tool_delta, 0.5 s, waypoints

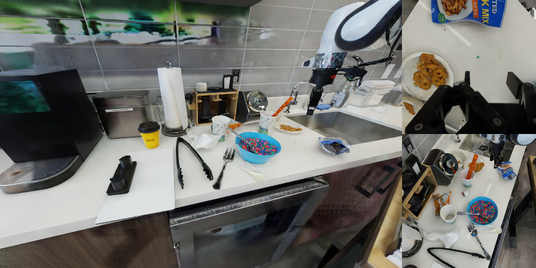R 473 207 568, 3 100 -4, -60 -1 -80, 59. Camera 370, 0 49 87, 100 0 0

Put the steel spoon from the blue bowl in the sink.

R385664500500496517499
